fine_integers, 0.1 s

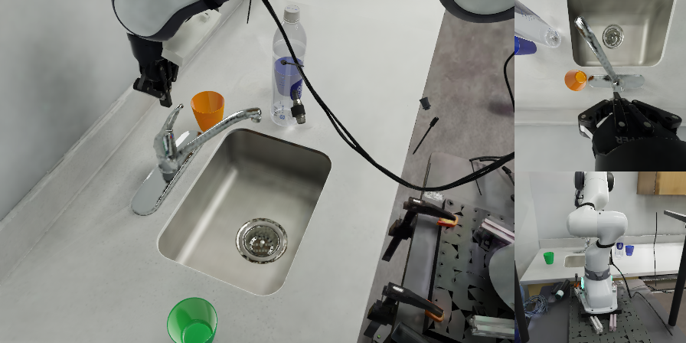R 728 -38 180, -2 0 -100, 1 100 0, 1. Camera 319 475 733, 24 -58 -77, -92 -39 0
72809,-3822,17961,-181,-31223,11,51

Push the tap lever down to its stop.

69001,-3582,17194,-232,-31361,17,2
